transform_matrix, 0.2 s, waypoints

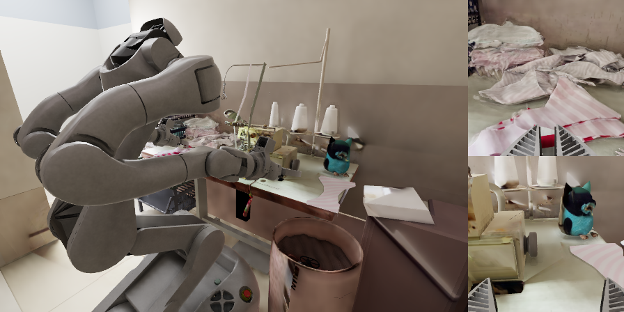R 340 -257 101, 93 1 -37, 1 -100 0, 119. L 358 356 77, 87 25 -42, 28 -96 0, 15. Camera -385 -627 443, 72 61 -34, 65 -76 0
right matrix: 0.366 0.012 0.931 0.340 0.003 -1.000 0.012 -0.257 0.931 -0.002 -0.366 0.101; gripper: 0.119
left matrix: 0.402 0.276 0.873 0.358 0.112 -0.961 0.252 0.356 0.909 -0.004 -0.417 0.077; gripper: 0.015

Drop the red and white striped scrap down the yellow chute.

right matrix: 0.406 0.001 0.914 0.344 -0.086 -0.996 0.039 -0.270 0.910 -0.094 -0.404 0.096; gripper: 0.113
left matrix: 0.411 0.166 0.896 0.348 0.064 -0.986 0.153 0.322 0.909 -0.005 -0.416 0.076; gripper: 0.012
